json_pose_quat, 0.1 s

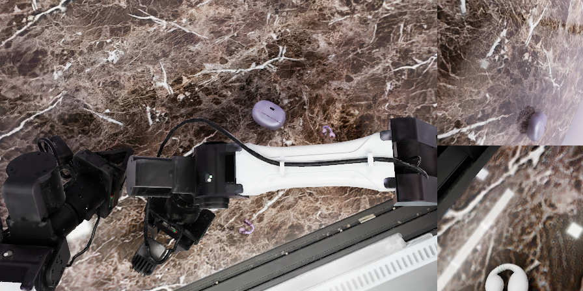R 129 186 29, -39 52 -76, 81 58 -2, 43. L 280 192 101, 43 -64 -64, 46 -46 76, 12. Camera 124 88 753, 17 -7 -98, -38 -93 0
{"right": {"position": [0.129, 0.186, 0.029], "rotation": [0.315, -0.433, -0.831, -0.151], "gripper": 0.043}, "left": {"position": [0.280, 0.192, 0.101], "rotation": [0.412, 0.848, 0.320, 0.096], "gripper": 0.012}}

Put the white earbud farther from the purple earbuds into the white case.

{"right": {"position": [0.122, 0.197, 0.019], "rotation": [0.304, -0.431, -0.835, -0.156]}, "left": {"gripper": 0.011}}
